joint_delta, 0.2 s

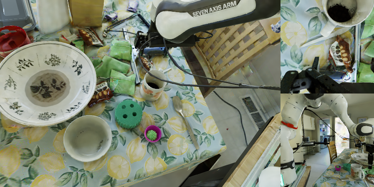R joints -1 28 0 -110 1 136 34, 618 -13 116, -2 1 -100, 58 81 0, 83. Camera 379 432 720, 22 -43 -88, -69 -70 17

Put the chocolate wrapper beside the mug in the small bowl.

R500535494516500525515500
